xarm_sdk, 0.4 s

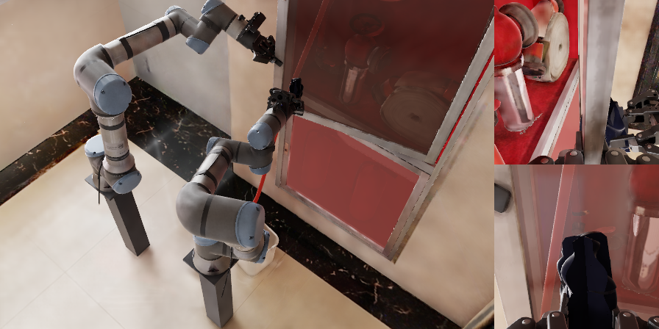R 520 -247 1048, 94 22 -26, 23 -97 0, 36. L 550 -154 1139, 20 -86 -47, -97 -23 -1, 15. Camera -538 -906 2253, 47 39 -79, 64 -77 0
right.set_servo_cartesian([519.9, -247.4, 1048.2, -179.2, -74.8, 12.3])
right.set_gripper_position(349)
left.set_servo_cartesian([550.2, -154.2, 1139.1, -179.1, -62.1, -77.6])
left.set_gripper_position(142)

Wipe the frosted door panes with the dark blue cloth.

right.set_servo_cartesian([522.7, -261.1, 1014.9, -179.8, -74.2, 12.8])
right.set_gripper_position(0)
left.set_servo_cartesian([547.4, -155.3, 1138.1, -179.8, -62.1, -77.1])
left.set_gripper_position(3)
